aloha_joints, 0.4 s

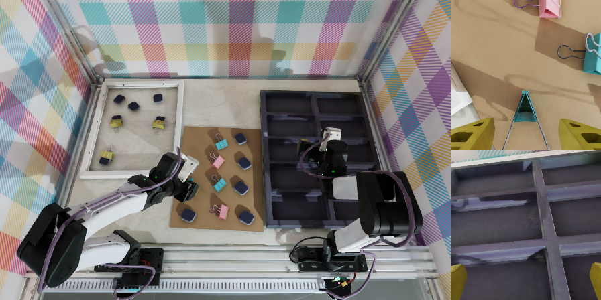R joints 1 87 20 41 2 7, 375 -308 81, 89 -4 -45, -8 -99 -8, 93. L joints -35 68 29 -16 -1 -2, 235 144 62, 46 -30 -84, -54 -84 0, 48. Camera -167 10 960, 51 0 -86, 0 -100 -1
[-0.608, 1.195, 0.500, -0.282, -0.022, -0.028, 0.52, 0.018, 1.527, 0.353, 0.712, 0.039, 0.128, 1.00]

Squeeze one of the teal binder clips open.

[-0.605, 1.220, 0.480, -0.232, -0.023, -0.024, 0.51, 0.018, 1.527, 0.353, 0.712, 0.039, 0.128, 1.00]
